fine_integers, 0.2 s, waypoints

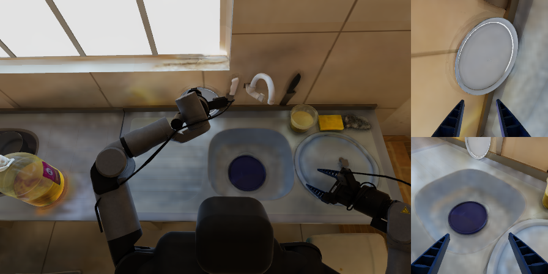R 313 -360 266, 57 68 -47, 76 -65 -3, 75. L 594 89 355, 68 3 -73, -71 -18 -68, 39. Camera -1 0 1213, 46 5 -89, 2 -100 -4
31307,-35971,26646,-21602,-9694,-12771,7476,59383,8860,35517,-19610,16098,-7433,3851

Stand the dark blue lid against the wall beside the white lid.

38020,-29043,21958,-19753,-13980,-10297,5685,53418,9793,33518,-24552,13616,-6288,4893
